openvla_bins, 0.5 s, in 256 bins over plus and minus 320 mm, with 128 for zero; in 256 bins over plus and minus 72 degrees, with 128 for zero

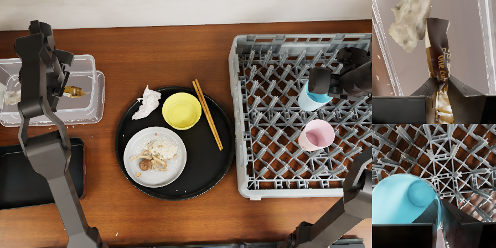R 382 -81 812, -9 14 99, 98 17 7, 2. L -387 -102 947, -18 33 93, 15 -92 36, 8. Camera 905, 0 -37 -93

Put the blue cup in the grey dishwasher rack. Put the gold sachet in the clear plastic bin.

128 128 128 128 128 128 0 128 129 130 127 128 128 1
